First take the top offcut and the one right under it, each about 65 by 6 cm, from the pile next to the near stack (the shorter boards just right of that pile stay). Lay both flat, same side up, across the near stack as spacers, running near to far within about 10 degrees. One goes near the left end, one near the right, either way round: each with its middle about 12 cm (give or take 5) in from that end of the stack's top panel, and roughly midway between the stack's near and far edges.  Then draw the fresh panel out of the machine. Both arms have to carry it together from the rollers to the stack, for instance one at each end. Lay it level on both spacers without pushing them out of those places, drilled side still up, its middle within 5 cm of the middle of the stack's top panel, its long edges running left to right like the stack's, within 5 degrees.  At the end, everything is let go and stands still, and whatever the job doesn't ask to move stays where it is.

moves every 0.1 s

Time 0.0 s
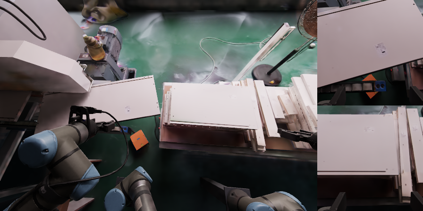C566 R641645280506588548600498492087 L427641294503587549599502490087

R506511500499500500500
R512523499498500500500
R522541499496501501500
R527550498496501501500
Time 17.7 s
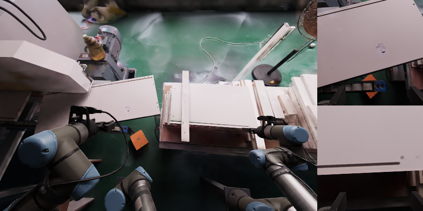C566 R650717293503596526599500488087 L427641294503587549599502490087

R567501460496500500500
R566503462496501500500
R558513468
R553521471497500500500
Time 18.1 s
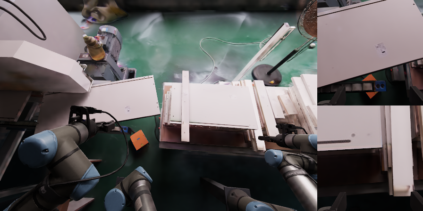C566 R673720279503598522599499487087 L427641294503587549599502490087

R543533478
R538539481
R531543486
R529542487
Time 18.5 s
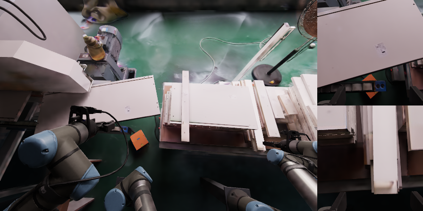C566 R686733273503598521599499487087 L427641294503587549599502490087

R523535490
R519528491
R509515495
R504507498
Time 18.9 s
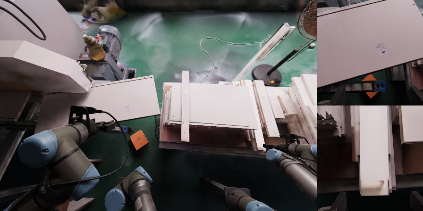C566 R692742270503598520599499487087 L427641294503587549599502490087

hold
hold
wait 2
R500506503
R500513505
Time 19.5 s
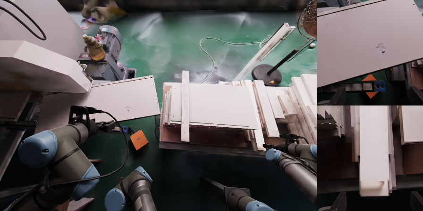C566 R692743270503598521599499487087 L427641294503587549599502490087

R500524508
R500531509
R500535509
R500534508
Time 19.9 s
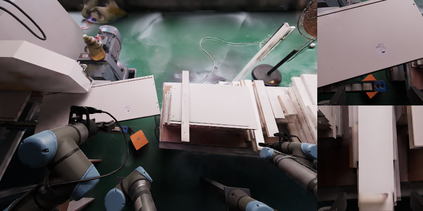C566 R692754274503598521599499487087 L427641294503587549599502490087

R500529505500500501495
R501525503500500501495
R501518502500500501493
R501514500
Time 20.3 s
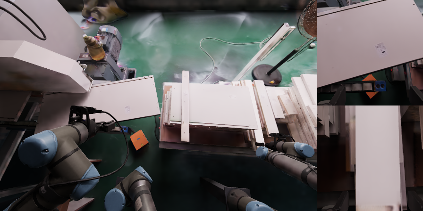C566 R692762275502598521599500487081 L427641294503587549599502490087

R500506500500500500460
R500502499500500500460
R499499499500500500460
R500499499500500500460
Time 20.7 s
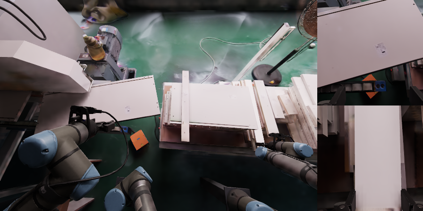C566 R692763275502598521599500487062 L427641294503587549599502490087

R500499499500500500460
R500499499500500500460
R499498492500500500460
R498497486
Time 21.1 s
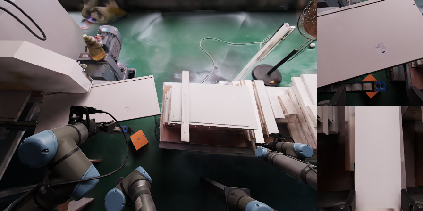C566 R692763274502598521599500487062 L427641294503587549599502490087

R496497470
R495497459
R493498443
R492498437
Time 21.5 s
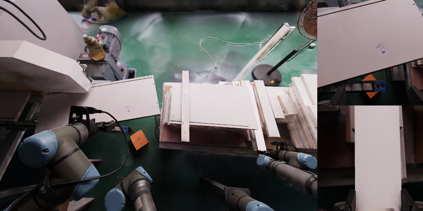C566 R690762258502598521599500487062 L427641294503587549599502490087

R490499432
R490500432500499500490
R491501436
R493501440
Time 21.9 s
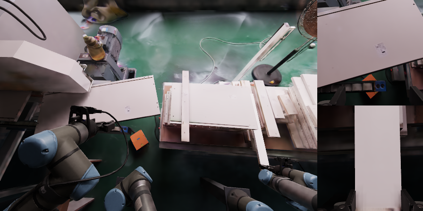C566 R686762234502598520599501488062 L427641294503587549599502490087

R495501455
R496501466
R498501485
R499500493
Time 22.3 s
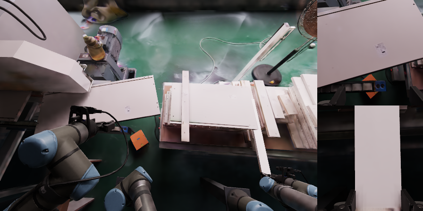C566 R685763223502598521599501488062 L427641294503587549599502490087

hold
hold
R500500500500500500518
R500500500500500500518
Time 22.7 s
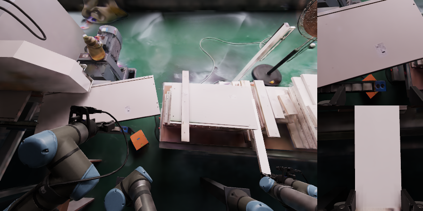C566 R685763223502598521599500488064 L427641294503587549599502490087

R500499500500500500518
R500499500500500500514
R501499511502500500500
R502500523503500499500
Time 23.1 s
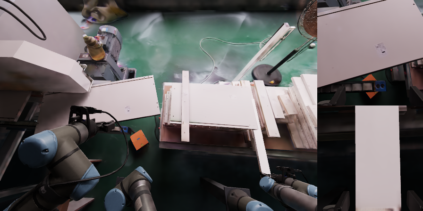C566 R685762225502598522599500488080 L427641294503587549599502490087

R504500542506500499500
R505500552507500499500
R507500562508500499500
R507501564508500499500
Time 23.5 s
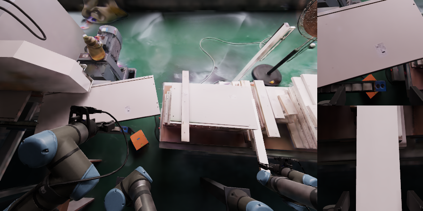C566 R687762244504595530599500489080 L427641294503587549599502490087

R508501566509500499500
R507501566509500500500
R507500566509500499500
R507500565508500499500
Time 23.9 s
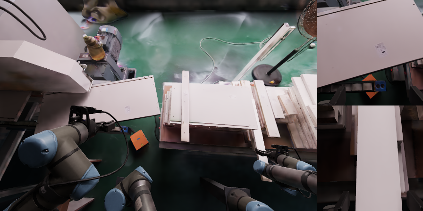C566 R690762268505591541599500489080 L427641294503587549599502490087

R506501559507500499500
R506502554505501500500
R504502543503501500500
R504502536
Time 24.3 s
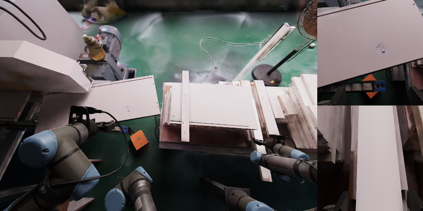C566 R692762286505588546599500488080 L427641294503587549599502490087

R503502524
R502502519
R501502508
R500502503
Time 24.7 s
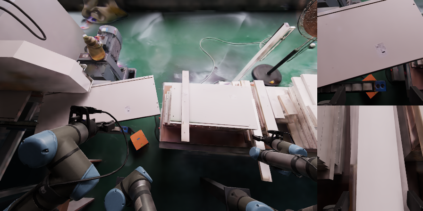C566 R693763292505588546599500488080 L427641294503587549599502490087

R501501499
hold
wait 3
R500500500501500500460
R500500500501500500460
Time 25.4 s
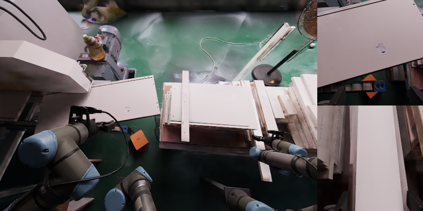C566 R693763292506588547599500488071 L427641294503587549599502490087

R500499500501500500460
R500499500500500500460
R499499500500500500460
R500499500500500500460
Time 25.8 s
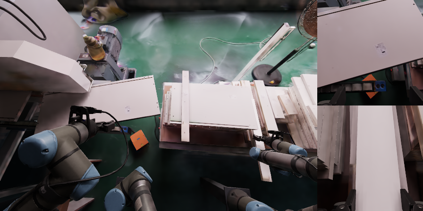C566 R693763292505588547599500488062 L427641294503587549599502490087

R500488500500500500460
R500478500
R500460501
R500453501
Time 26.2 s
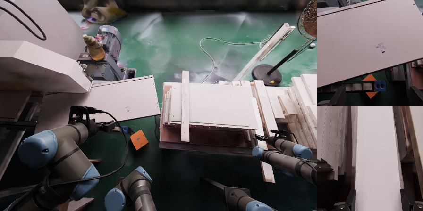C566 R693754292505589546599500488062 L427641294503587549599502490087

R500443501
R500441501
R501441502
R501444502
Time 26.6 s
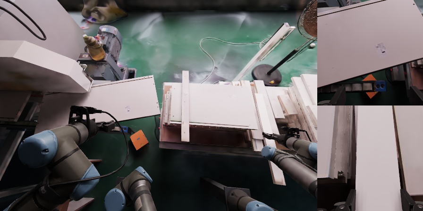C566 R693735292505589546599500488062 L427641294503587549599502490087

R501454502
R501461502
R501479501
R501489502
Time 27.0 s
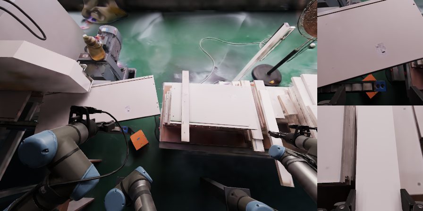C566 R693723292505589546599500488062 L427641294503587549599502490087

R500498501
hold
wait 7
R492500511
R484500521
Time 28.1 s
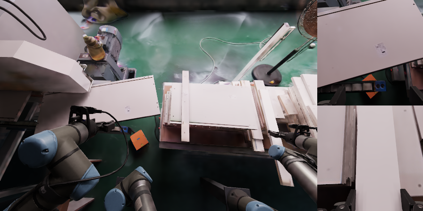C566 R691722294505588547599500488062 L427641294503587549599502490087

R470500539500499500490
R464500547
R456500557
R455500559
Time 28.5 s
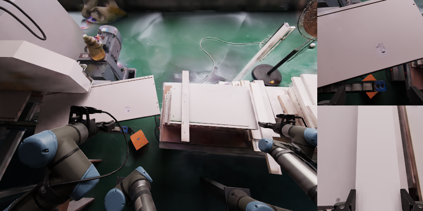C566 R678722311505588547599500489062 L427641294503587549599502490087

R453500561500499500490
R453500561
R456503557
R458505554
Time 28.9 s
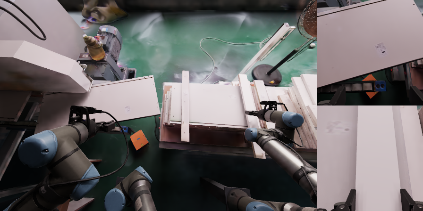C566 R662722333504588547600500490062 L427641294503587549599502490087

R467511543
R472515536
R483518523
R487517517
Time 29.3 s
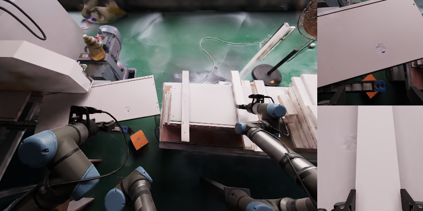C566 R652727345504588547600500490062 L427641294503587549599502490087

R495514508
R497511505
R500506502
R500503501
